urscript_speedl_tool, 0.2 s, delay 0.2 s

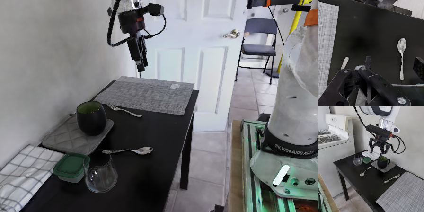R -56 254 658, 20 97 -16, -9 -15 -98, 69. Camera 511, -1 52 85, 100 2 0

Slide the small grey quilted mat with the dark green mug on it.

speedl(in_tool([-0.100, 0.046, 0.005, 0.17, -0.09, -0.03]), a=5)
rq_move(88)
